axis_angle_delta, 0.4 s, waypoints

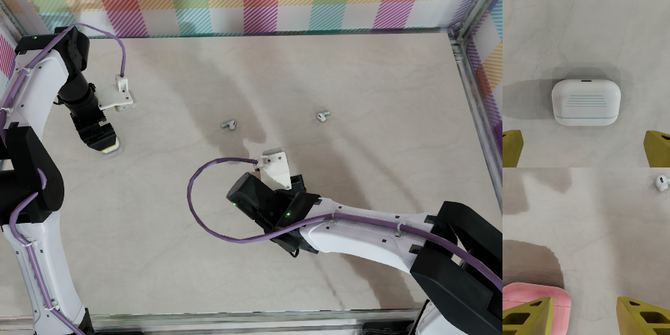R 304 -67 58, 70 -9 -71, 12 -96 25, 40. L 453 328 60, -1 0 -100, -89 -46 1, 80. Camera -6 2 812, 42 -1 -91, -3 -100 -1

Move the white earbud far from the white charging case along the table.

right position: 5.7 -3.8 1.9; rotation: -0.31 0.66 0.68 33.7; gripper: 4.0
left position: 0.0 0.0 0.0; rotation: -0.07 0.77 -0.63 0.1; gripper: 8.0
